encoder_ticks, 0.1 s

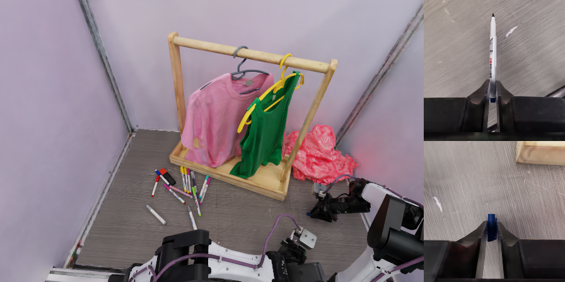R joints -25 104 64 -60 -46 -103, 296 -328 52, 19 71 -68, 97 -26 -1, 13. L joints -87 123 90 -23 -43 -39, 130 -186 71, 69 -37 -62, -52 -85 -7, 9. Camera -104 59 864, 68 4 -73, 7 -100 1
1764,3230,2772,1371,1519,877,13,1058,3443,3068,1785,1564,1600,9

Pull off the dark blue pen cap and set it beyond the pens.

1698,3222,2752,1457,1485,947,0,1061,3511,3159,1752,1566,1528,0
